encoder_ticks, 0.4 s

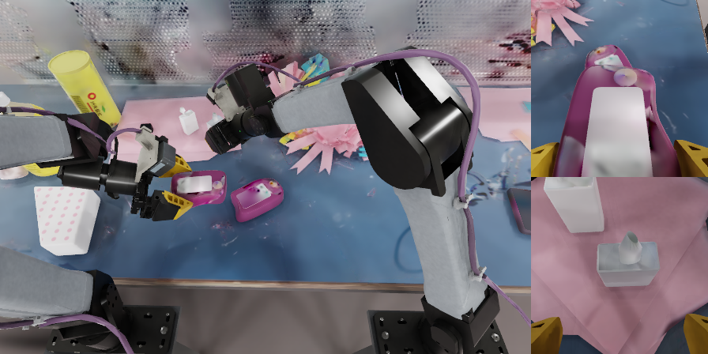R joints 40 128 87 -2 -6 -4, 430 118 51, 49 54 -68, 73 -68 -2, 73. L joints 11 83 40 -49 61 91, 227 166 108, 15 -86 -49, -98 -18 2, 68. Camera -77 3 562, 59 3 -81, 2 -100 -2
2506,3504,3033,2026,1984,2003,73,2175,2991,2503,1494,2744,3082,68

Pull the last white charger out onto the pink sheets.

2407,3165,2811,1895,1887,1906,91,2116,2913,2428,1821,2666,2726,27
